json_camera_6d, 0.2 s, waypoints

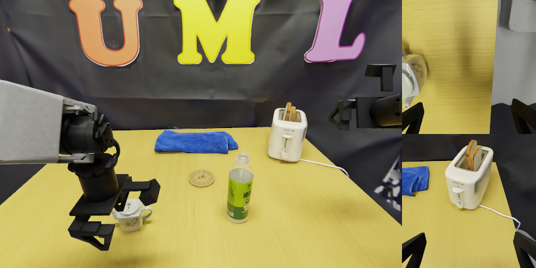R 379 -42 502, 0 3 100, 100 -1 0, 89. L -183 187 409, 1 90 44, 1 44 -90, 89. Base. Head 0 27. Camera 484, -1 -89 -45
{"right": {"position": [0.379, -0.042, 0.502], "rotation": [-0.006, -0.999, 0.033, 1.000, -0.006, -0.003], "gripper": 0.089}, "left": {"position": [-0.183, 0.187, 0.409], "rotation": [1.000, -0.012, 0.009, 0.013, 0.443, -0.896], "gripper": 0.089}, "base": [0.000, 0.000, 0.000], "head": [0.000, 0.466]}

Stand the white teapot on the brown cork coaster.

{"right": {"position": [0.378, -0.042, 0.502], "rotation": [-0.006, -0.999, 0.033, 1.000, -0.006, -0.001], "gripper": 0.089}, "left": {"position": [-0.183, 0.187, 0.409], "rotation": [1.000, -0.012, 0.009, 0.014, 0.442, -0.897], "gripper": 0.089}, "base": [0.010, 0.000, 0.000], "head": [0.000, 0.466]}
